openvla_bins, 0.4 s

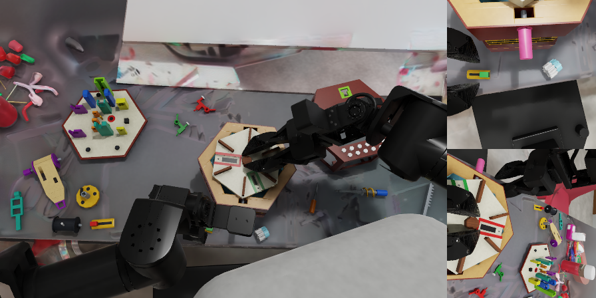R 52 22 800, -77 29 57, -14 -94 30, 20. L -40 173 858, 16 33 93, -20 93 -30, 29. Camera 914, 0 -31 -95

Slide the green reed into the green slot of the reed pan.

128 128 128 128 128 128 0 130 131 139 128 128 128 77
